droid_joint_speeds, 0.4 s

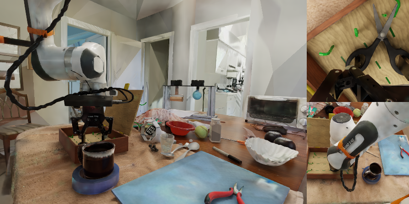R joints -22 14 38 -151 -29 159 -13, 388 151 28, -1 -3 -100, -82 58 -1, 60. Camera 166 -401 233, 68 73 -9, 74 -68 3

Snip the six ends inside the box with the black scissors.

[-0.05, -0.07, 0.12, 0.03, 0.19, -0.09, -0.12, 0.28]
